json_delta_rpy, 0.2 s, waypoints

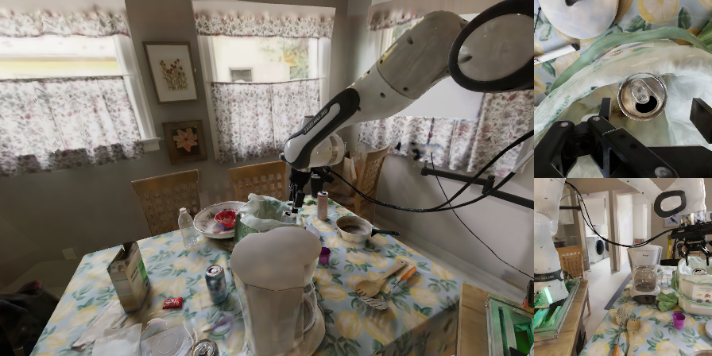R 660 -129 254, 24 3 -97, -68 72 -14, 74. Camera 228 477 663, 63 -69 -36, -75 -66 -7

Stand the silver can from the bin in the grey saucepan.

{"arm": {"position": {"x": 8.2, "y": -0.8, "z": 3.0}, "rotation": {"roll": 0.7, "pitch": -1.0, "yaw": 0.8}}}
